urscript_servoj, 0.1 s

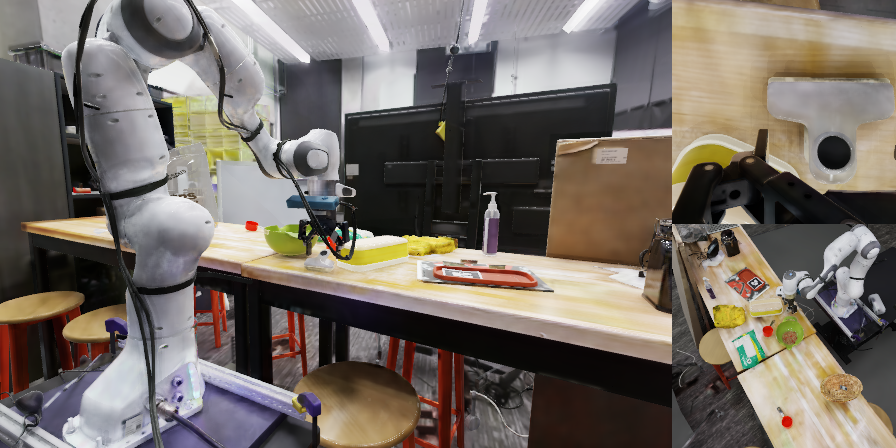R joints -11 -16 -5 -146 -1 131 -17, 413 -119 26, 0 0 -100, -3 100 0, 89. Camera -387 -553 239, 89 44 -13, 44 -90 1
servoj([-0.1900, -0.2762, -0.0916, -2.5496, -0.0185, 2.2876, -0.3012])
rq_move(0)

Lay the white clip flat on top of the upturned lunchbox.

servoj([-0.1902, -0.2764, -0.0916, -2.5437, -0.0184, 2.2814, -0.3046])
